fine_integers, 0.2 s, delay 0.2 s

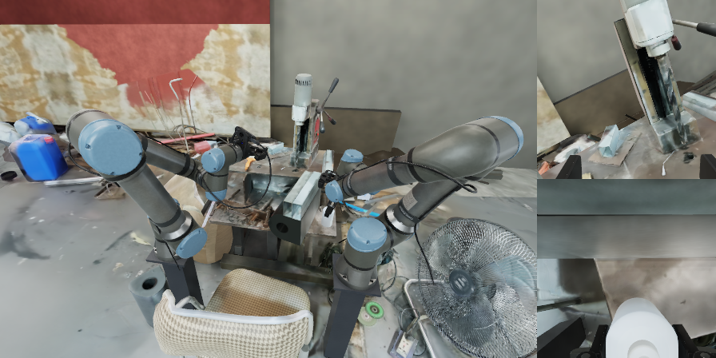R 283 -264 114, 5 20 -98, 96 -27 0, 51. L 321 67 413, 92 -33 -20, -38 -87 -32, 87. Camera -676 -146 906, 82 14 -55, 17 -99 0
28323,-26430,11435,-23908,-18201,-2433,5112,32085,6747,41303,22820,-8065,19854,8721

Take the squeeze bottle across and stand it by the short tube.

30265,-25665,23189,-23900,-17589,-3385,1167,32085,6748,41322,22809,-8070,19864,8758
